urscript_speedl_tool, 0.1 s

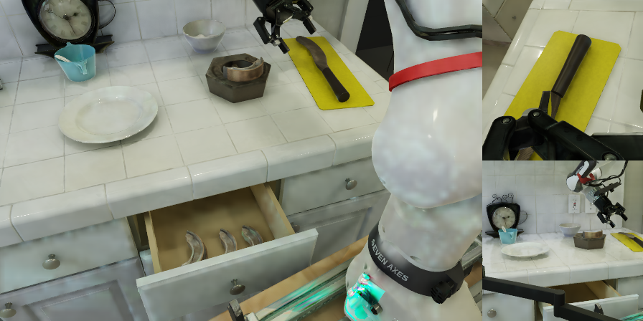R 150 397 840, 61 65 -46, -74 28 -61, 87. Camera 714, 1 69 73, 100 -1 0

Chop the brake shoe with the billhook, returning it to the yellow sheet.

speedl(in_tool([-0.077, -0.090, 0.043, -0.59, -0.59, 0.80]), a=5)
rq_move(0)
